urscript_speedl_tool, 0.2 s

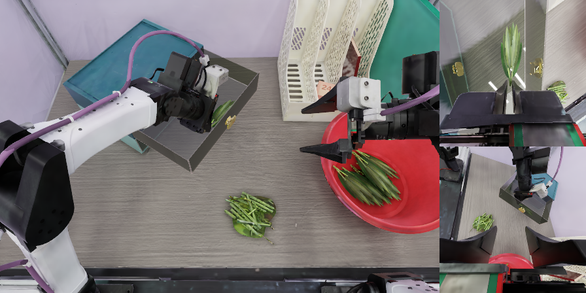R 155 428 284, -92 33 20, 9 -32 94, 71. L -43 598 413, 44 79 43, 79 -12 -60, 7. Camera 707, -1 86 50, 100 2 0

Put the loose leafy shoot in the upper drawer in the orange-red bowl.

speedl(in_tool([0.000, 0.000, 0.000, 0.00, 0.00, 0.00]), a=5) # right
rq_move(42) # right
speedl(in_tool([0.067, 0.004, -0.080, 0.01, 0.02, 0.01]), a=5) # left
rq_move(250) # left
